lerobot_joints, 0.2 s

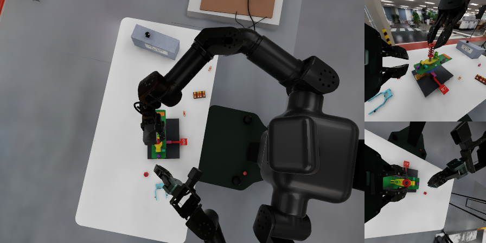R joints -103 -20 111 -81 -55 22 52, 481 63 204, -15 49 -86, 95 31 1, 27. L joints -14 76 -39 -140 -20 32 -27, 449 183 168, 66 -39 -65, -63 18 -75, 17. Camera 368 57 1193, 2 -11 -99, -98 -22 1
{"right_j1.pos": -103.3, "right_j2.pos": -20.3, "right_j3.pos": 111.1, "right_j4.pos": -80.8, "right_j5.pos": -54.6, "right_j6.pos": 22.4, "right_j7.pos": 52.5, "right_grip.pos": 29, "left_j1.pos": -13.7, "left_j2.pos": 76.0, "left_j3.pos": -38.9, "left_j4.pos": -139.6, "left_j5.pos": -19.5, "left_j6.pos": 31.7, "left_j7.pos": -27.2, "left_grip.pos": 18}

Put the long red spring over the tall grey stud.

{"right_j1.pos": -102.7, "right_j2.pos": -20.1, "right_j3.pos": 111.3, "right_j4.pos": -80.5, "right_j5.pos": -54.2, "right_j6.pos": 21.8, "right_j7.pos": 52.1, "right_grip.pos": 0, "left_j1.pos": -13.7, "left_j2.pos": 76.0, "left_j3.pos": -38.9, "left_j4.pos": -139.6, "left_j5.pos": -19.5, "left_j6.pos": 31.7, "left_j7.pos": -27.2, "left_grip.pos": 18}
